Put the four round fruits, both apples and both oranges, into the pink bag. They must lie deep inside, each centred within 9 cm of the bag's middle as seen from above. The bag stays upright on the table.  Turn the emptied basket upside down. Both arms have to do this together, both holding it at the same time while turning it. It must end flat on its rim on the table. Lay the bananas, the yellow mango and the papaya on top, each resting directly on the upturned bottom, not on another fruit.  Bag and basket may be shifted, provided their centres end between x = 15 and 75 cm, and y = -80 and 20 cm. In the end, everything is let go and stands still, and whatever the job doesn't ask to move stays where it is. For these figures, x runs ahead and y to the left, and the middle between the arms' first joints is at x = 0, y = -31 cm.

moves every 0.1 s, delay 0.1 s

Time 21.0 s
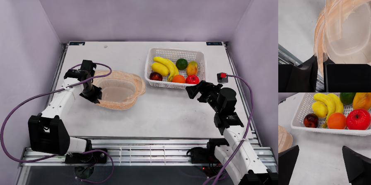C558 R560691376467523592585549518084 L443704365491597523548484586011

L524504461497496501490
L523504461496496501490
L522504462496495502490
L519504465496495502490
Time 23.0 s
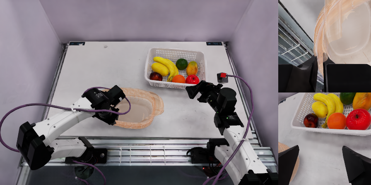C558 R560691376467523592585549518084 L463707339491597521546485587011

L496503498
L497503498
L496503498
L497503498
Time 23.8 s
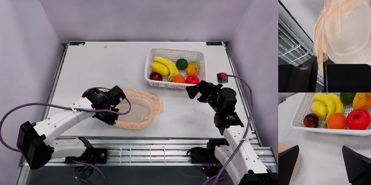C558 R560691376467523592585549518084 L463708339490597521546486588011

hold
R493498508495498498500 L500501500500500500540
R487496516491497496500 L500501500500500500540
R478493526485494494500 L500493499500500500535
R474491532482493492500 L500484499
R474494534480493490500 L500470499
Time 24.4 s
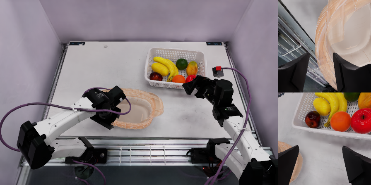C558 R555689381463533587585549517084 L462708339488597520546488588050

R475498532479492489500 L502457501
R477504526479492489500 L500448505502502496500
R479506522480492490500 L495448506501503495500
R483510514483493491500 L491456504500504495500
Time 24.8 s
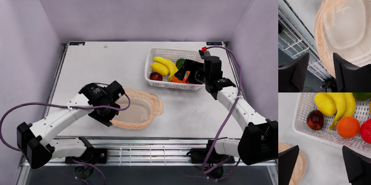C558 R547687394460552575588546515084 L462698340490597521546486588050

R483512513482492492500 L484465512500510492500
R481513515481491491500 L480472518500516489500
R483509513484492493500 L484478518501517489500
R479513515483490492500 L487476521505524487500
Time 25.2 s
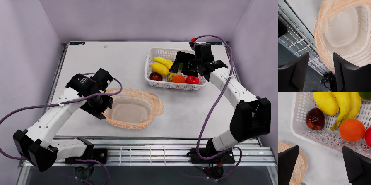C558 R541689402460566563590542513084 L454690344493598518546487588050

R477517512480489492500 L490474524509530487500
R480512509484490494500 L495477523509525488500
R478517508483489494500 L494477527512526490505
R478522503480487493500 L494478529514528490505
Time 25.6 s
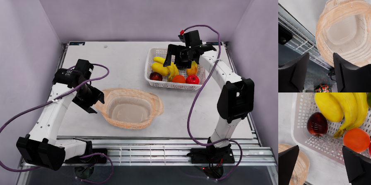C558 R535692411460577551591538513084 L448687348504598518558484580050

R480514503484489494500 L496479527514523491500
R478525499486489495500 L492480530517523492500
R481537487486491495500 L493480530519525492500
R483529488489492497500 L495480529519522492500
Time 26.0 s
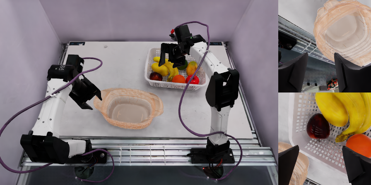C558 R530698416461584538592535516084 L444685353513597519570477567054

R486518493493494499500 L491481534522522494500
R492507493496496500500 L490481536524525495500
R496498494498497501500 L486480540527526496505
R496496495499497501500 L483480542529526497505
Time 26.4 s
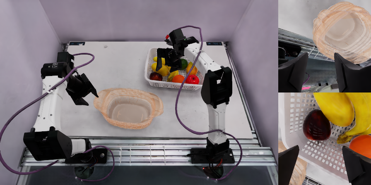C558 R527704415462588530593534517084 L439684358521594525579468552055

R496496495499497501500 L484480542531527498500
R496496495499497501500 L484479542532527500500
R496497496499497501500 L484478543533526502500
R497498496 L484477543534526504500
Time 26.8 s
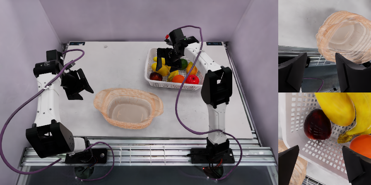C558 R527704414462587530592534518084 L433684365528589535587460531058

R497499497 L483476543534525505500
R498501498 L482476543535524507500
L482476543535523508500
L482475543535522509500
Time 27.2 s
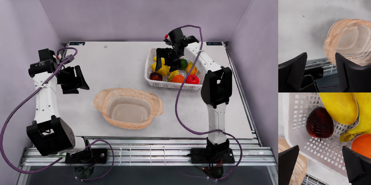C558 R526703413461587529592535519084 L427683372533583546592461506058

R501502501 L482476542535522511500
R501502501 L482478541533521512500
R501502501 L488480533527517509500
R501502501 L490483530525515509500
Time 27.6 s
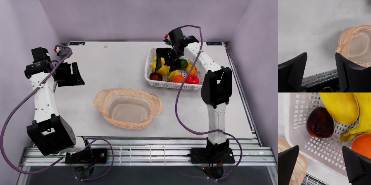C558 R526703413460587528592535519084 L421681379533574558594471483058

R501502501 L491484527523514508500
R501502501 L490485526523513508500
R501502501 L492483523520510506500
L494483522519510506500
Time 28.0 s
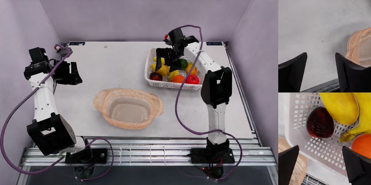C558 R526703413460587528592535519084 L418681384533570563594481472058

L495483521518509506500
L494483520518509506500
L494484520518509506500
L494483520518509506500
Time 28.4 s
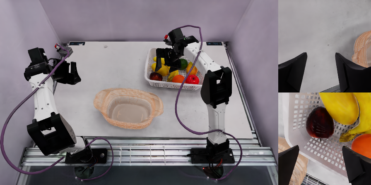C558 R526703413461587528592535519084 L416680386533567567593488466058

L495482518517508505500
L497482516515507503500
L499482514514506502500
L501483512512505501500
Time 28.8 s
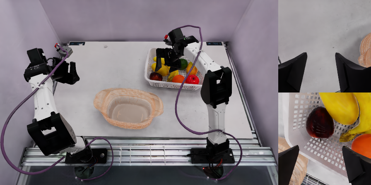C558 R526703413461587528592535519084 L415680388533565569592494462058

L501484511511505501500
L501483510511505500500
L501484509510504500500
L501487507508503500500
